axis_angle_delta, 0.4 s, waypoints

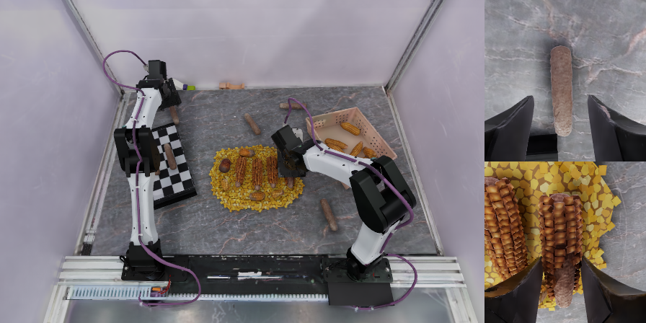R 314 -122 47, 43 0 -90, 2 -100 1, 38. L 615 331 61, 58 14 -80, 34 -94 8, 51. Camera -153 0 959, 49 4 -87, 1 -100 -4

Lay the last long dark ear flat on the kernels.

right position: 0.8 0.6 0.1; rotation: 0.24 -0.86 -0.44 2.3; gripper: 1.9
left position: 0.0 0.0 0.0; gripper: 5.1
